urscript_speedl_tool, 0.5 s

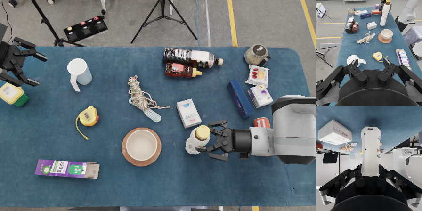R 146 699 151, -96 26 9, -10 -4 -99, 51. L -379 596 352, 64 77 -5, -6 -1 -100, 84. Camera 844, 1 93 36, 100 -1 0

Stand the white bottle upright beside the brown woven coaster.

speedl(in_tool([0.000, 0.006, 0.016, -0.03, -0.04, -0.07]), a=5) # right
rq_move(221) # right
speedl(in_tool([0.000, 0.000, 0.000, 0.00, 0.00, 0.00]), a=5) # left
rq_move(0) # left
